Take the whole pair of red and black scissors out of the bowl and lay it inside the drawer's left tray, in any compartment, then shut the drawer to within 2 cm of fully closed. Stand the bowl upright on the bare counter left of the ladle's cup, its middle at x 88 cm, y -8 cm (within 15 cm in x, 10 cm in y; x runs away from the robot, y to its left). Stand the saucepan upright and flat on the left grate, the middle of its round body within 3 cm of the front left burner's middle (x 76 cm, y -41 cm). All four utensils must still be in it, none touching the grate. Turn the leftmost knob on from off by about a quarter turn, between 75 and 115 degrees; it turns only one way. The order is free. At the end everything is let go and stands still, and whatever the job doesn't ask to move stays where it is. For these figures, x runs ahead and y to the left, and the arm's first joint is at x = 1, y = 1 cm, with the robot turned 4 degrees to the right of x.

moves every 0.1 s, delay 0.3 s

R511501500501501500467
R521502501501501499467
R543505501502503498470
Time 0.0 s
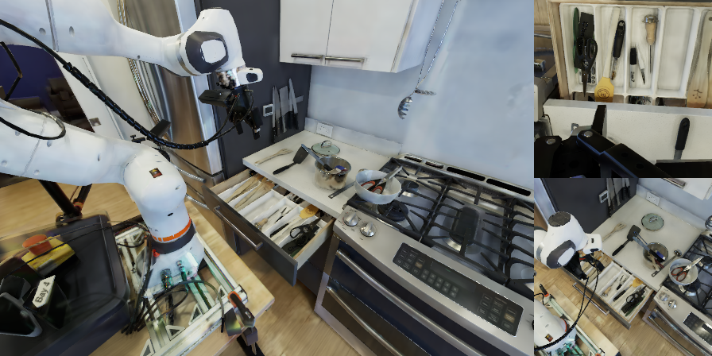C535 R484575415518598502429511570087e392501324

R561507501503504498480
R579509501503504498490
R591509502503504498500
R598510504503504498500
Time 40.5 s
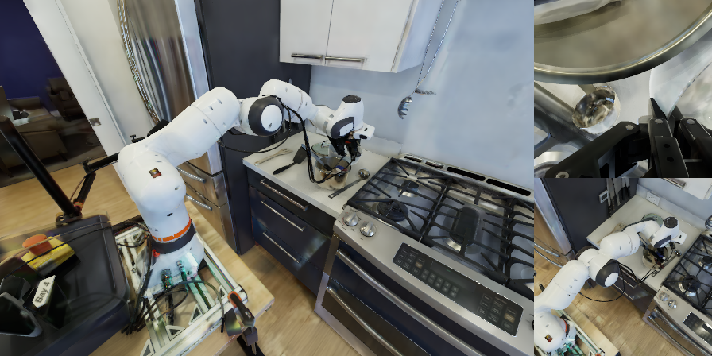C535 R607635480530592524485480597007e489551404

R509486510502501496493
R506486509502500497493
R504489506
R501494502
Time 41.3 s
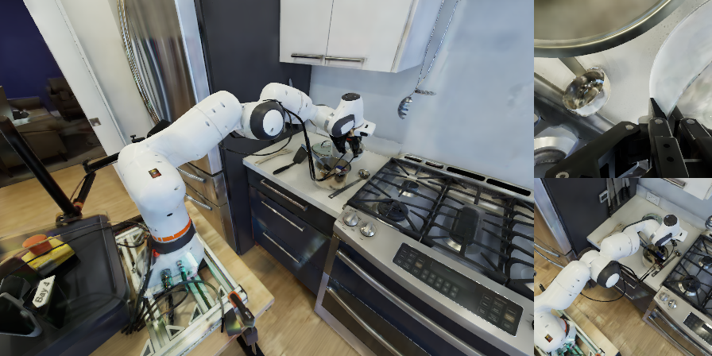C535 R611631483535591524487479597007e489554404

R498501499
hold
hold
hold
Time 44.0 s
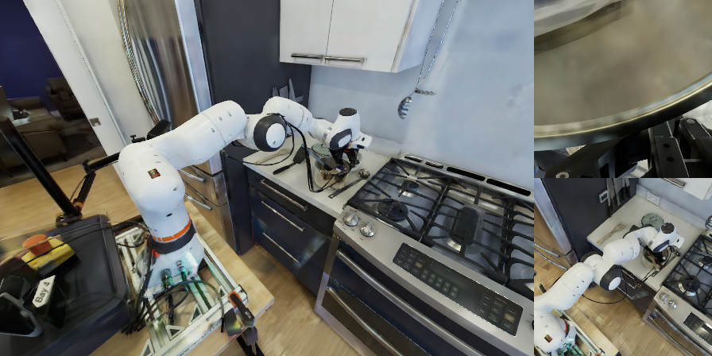C535 R611646482534591524487479597007e491563404

R499502499
R499502499
R499502499
R499502499
R499502499
R499502499
R499502499
R499502499
R499502499
R499502499
R499502499
R499502499
R499501499500500500537
R498501499500500500537
R498500499500500500535
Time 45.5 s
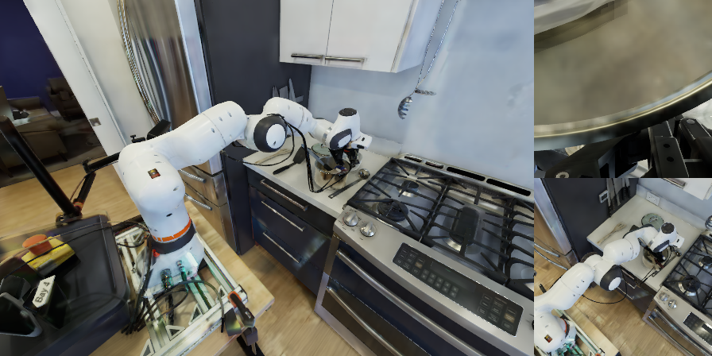C535 R611646483535591524487479597007e491564404

R499496499500500500525
R498484499500500500516
R496474497500500500507
R492457495
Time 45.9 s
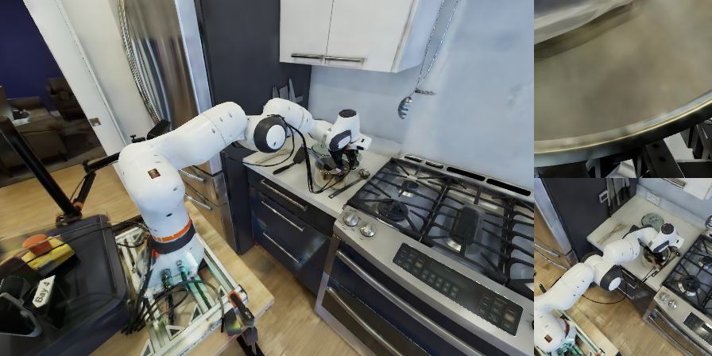C535 R610648482534591524487479597032e491564404

R487443491
R480431485498495500500
R473424480496491501500
R466423470493480500500
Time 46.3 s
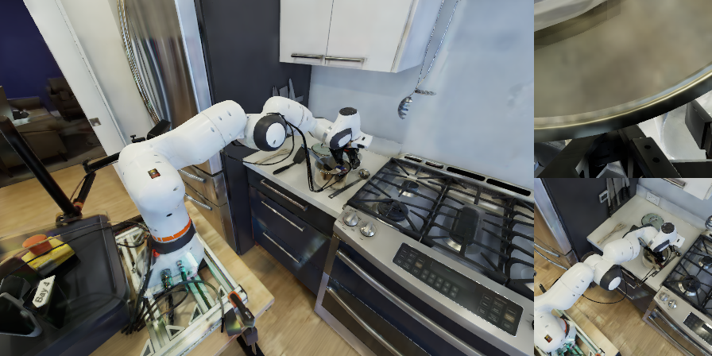C535 R611644483535590525487479597044e491561404

R460425462490471501500
R453431457488464502500
R449435455487460502500
R445443457487458502500
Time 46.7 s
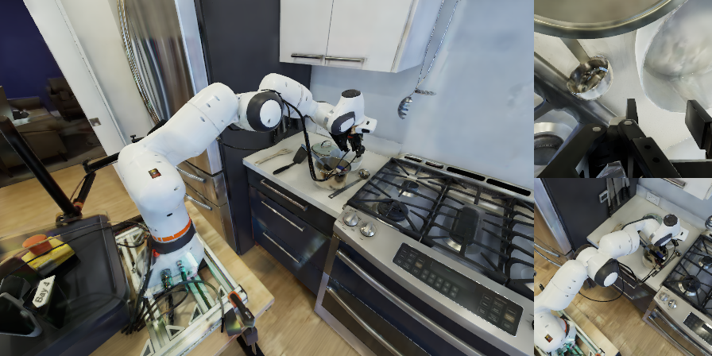C535 R610624480536590526477481596044e487544402

R442451461486457502500
R439462467486457501500
R438470471487457500500
R436479475487457500500
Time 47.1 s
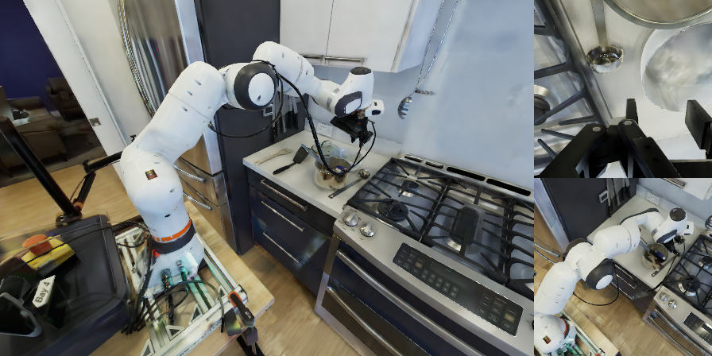C535 R601605468526593527440494580044e483524393

R435485476487457500500
R434489477487457500500
R435490477487457499500
R435490477487457499500
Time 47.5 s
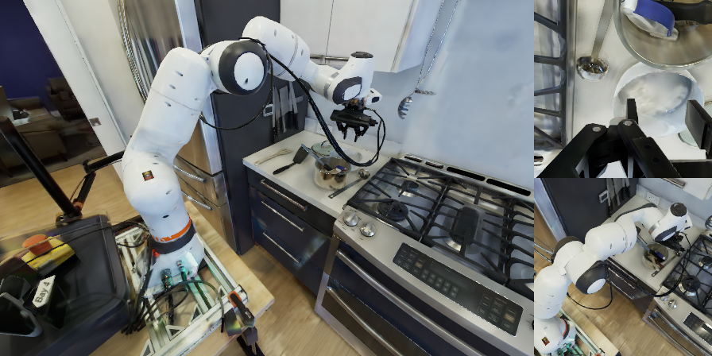C535 R590599464518595524416502554044e478515387

R436489476488457499500
R436491476488458499500
R437494475488458499500
R446512478489464499500
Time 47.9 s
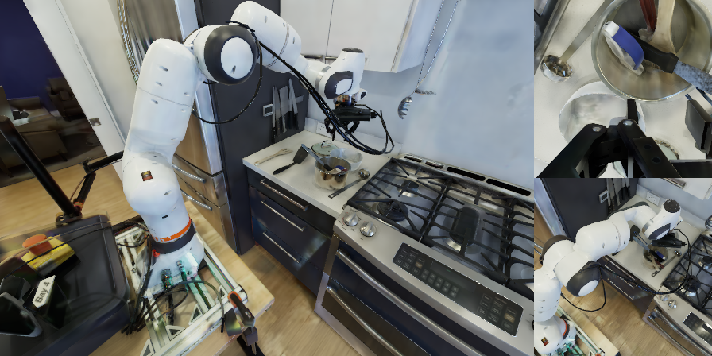C535 R576598460511598518401508515044e472508383

R455530481491470499500
R468535485494480500500
R481534489497488499500
R490520492499493498500
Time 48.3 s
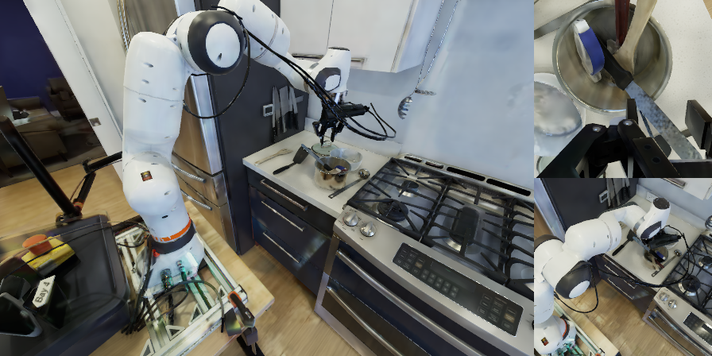C535 R561601456506599510404508474044e466503381

R495508495500495498500
R496499496500496498500
R496495497500497498500
R496495497500497498500
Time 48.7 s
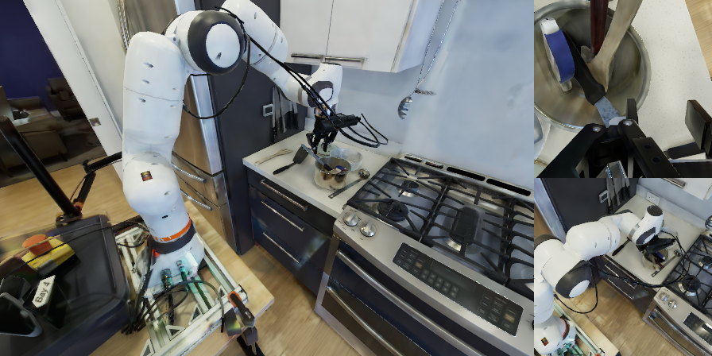C535 R557610455504600507406506467044e466503381

R496495497500497498500
R495495496
R495495496
R495496496
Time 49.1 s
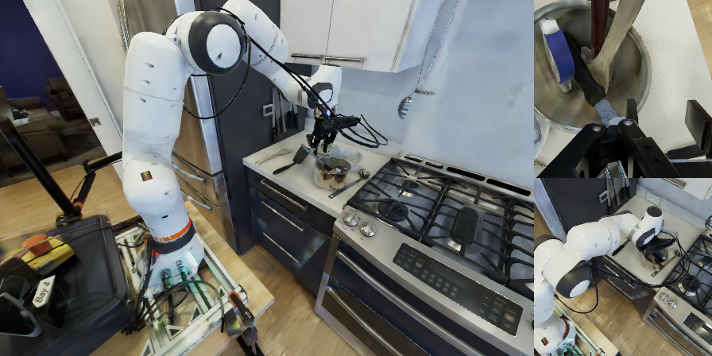C535 R557611455505600507406507465044e466503381

R497496497
R498498498
hold
hold
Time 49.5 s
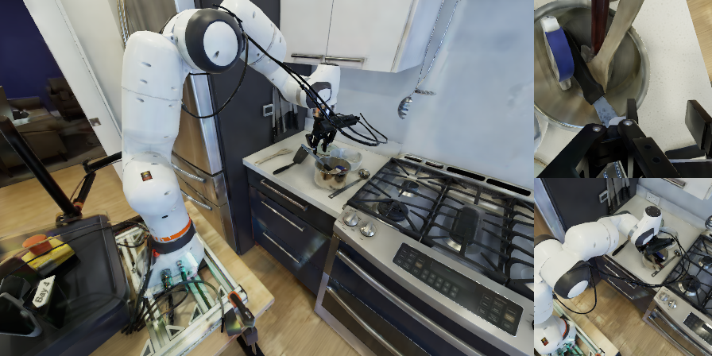C535 R556610454506600507407508464044e465502380

R501502501
R502502501
R502501501
R502501501
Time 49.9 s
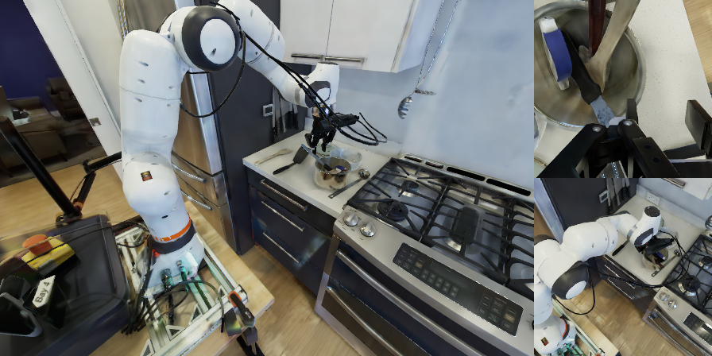C535 R556609453506600507407508464044e464501380

R502501501
R501501502
R501501502
R501501502
R502501501
R502501501
R502501501
R502501501
R503512503
R504522504500501501500
R506539506
R508553507500502501500
R509558509500503500500
R510558509500503500500
R508547508500503500500
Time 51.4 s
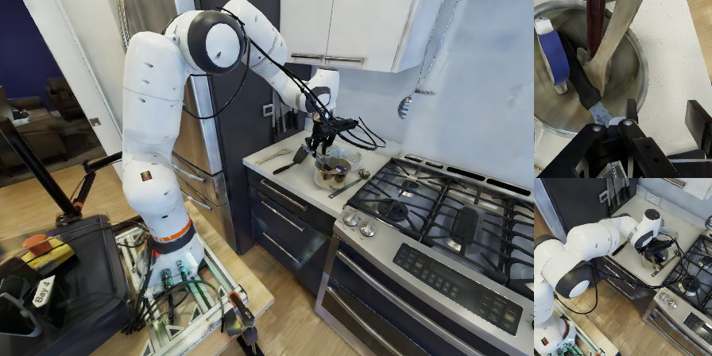C535 R556615454506600507407508464044e467503381

R507536507500503500500
R506526506500503499500
R505521506500503499500
R504512505499503499500
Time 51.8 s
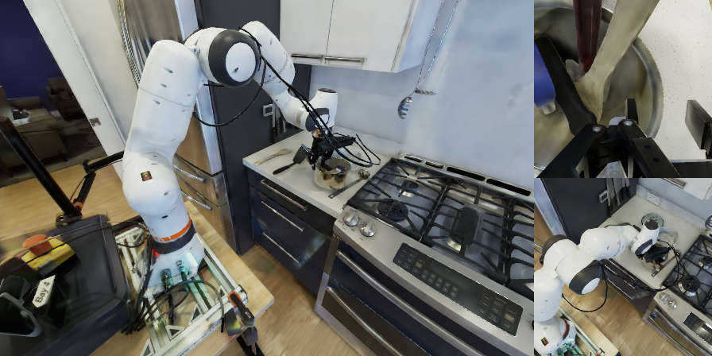C535 R558634456505600508407507464044e474510386

R503506504499503500500
R503501504499503500500
R502499504499503500500
R501498503
